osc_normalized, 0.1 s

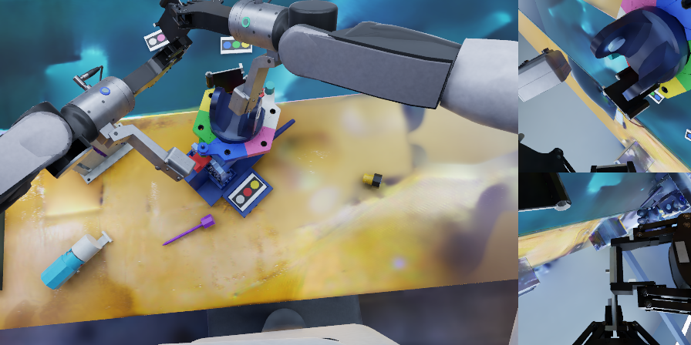R 578 111 304, 56 74 -36, -53 66 54, 3. L 526 120 260, 71 -52 -47, -4 64 -77, 37. Camera 151 -13 854, 25 3 -97, -9 -99 -6

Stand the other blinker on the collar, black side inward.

[0.000, 0.000, 0.000, 0.000, 0.000, 0.000, 1.00, -0.003, 0.003, 0.000, -0.001, 0.010, 0.008, -0.43]
